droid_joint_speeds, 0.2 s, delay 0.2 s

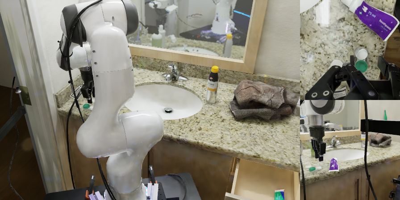R joints 9 16 0 -123 -2 140 -53, 565 80 64, 1 -3 -100, -88 48 -2, 50. Camera -699 57 845, 83 -17 -54, -20 -98 0

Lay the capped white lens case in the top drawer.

[0.02, 0.00, -0.02, 0.01, 0.00, -0.01, 0.00, 0.44]
